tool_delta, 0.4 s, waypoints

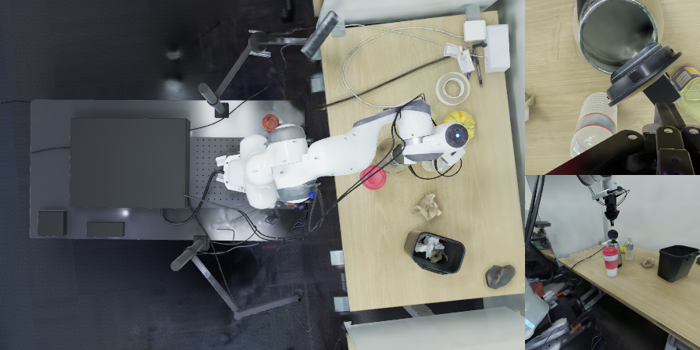R 515 1699 109, 1 100 0, 1 0 100, 0. Camera 1997, -2 100 0, 100 2 0

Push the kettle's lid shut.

R492505538500500500499
